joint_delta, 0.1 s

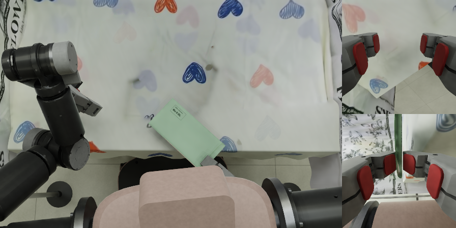R joints -158 101 -91 95 124 -67 108, 153 -89 60, 75 66 -4, -4 -2 -100, 11. L joints -131 -119 -90 97 -154 133 47, 368 246 98, 8 -8 -99, -75 -67 0, 90. Camera 81 16 1173, 19 -2 -98, -11 -99 0

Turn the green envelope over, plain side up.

R499504513484513484489499 L500500500500500500500499
